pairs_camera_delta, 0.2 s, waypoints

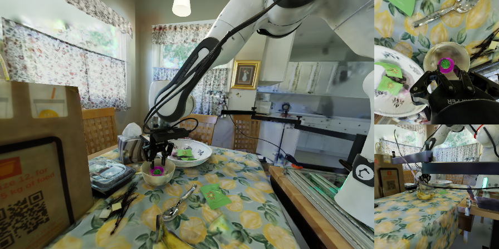R -126 174 566, -9 97 22, -77 8 -63, 49. Camera 370, 8 -97 -21

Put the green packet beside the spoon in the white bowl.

position x=+48 y=-21 z=-18 rotation rx=-1.2 ry=+2.5 rz=+0.6 grip=+39
